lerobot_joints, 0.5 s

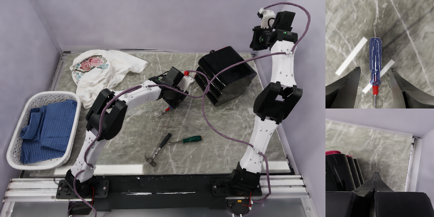R joints -16 136 142 -46 -18 -19, 599 -437 213, 80 10 -59, 17 -98 6, 0. L joints -44 132 104 -29 4 5, 393 -73 36, 36 -43 -83, -76 -65 1, 50. Camera -124 9 860, 50 -3 -86, -2 -100 2
{"right_j1.pos": -16.3, "right_j2.pos": 136.1, "right_j3.pos": 142.0, "right_j4.pos": -45.5, "right_j5.pos": -18.1, "right_j6.pos": -19.5, "right_grip.pos": 0, "left_j1.pos": -43.6, "left_j2.pos": 131.6, "left_j3.pos": 104.3, "left_j4.pos": -28.7, "left_j5.pos": 3.7, "left_j6.pos": 5.4, "left_grip.pos": 61}

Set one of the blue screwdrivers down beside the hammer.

{"right_j1.pos": -16.4, "right_j2.pos": 135.7, "right_j3.pos": 141.8, "right_j4.pos": -45.6, "right_j5.pos": -17.9, "right_j6.pos": -19.4, "right_grip.pos": 0, "left_j1.pos": -43.7, "left_j2.pos": 133.1, "left_j3.pos": 101.9, "left_j4.pos": -23.9, "left_j5.pos": 3.8, "left_j6.pos": 5.6, "left_grip.pos": 59}
